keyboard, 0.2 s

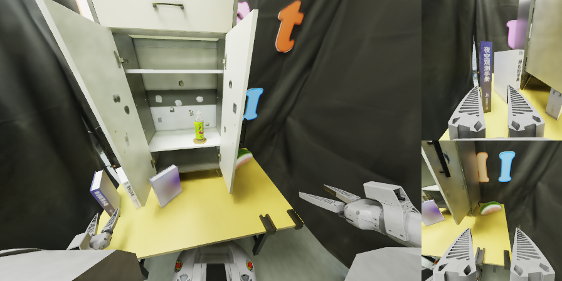R 423 423 310, -22 49 84, 97 -1 26, 119. L -531 632 336, -33 11 94, 94 -3 34, 79. Base. Camera 765, 0 51 86, 100 0 0

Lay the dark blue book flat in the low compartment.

L> a12 w19
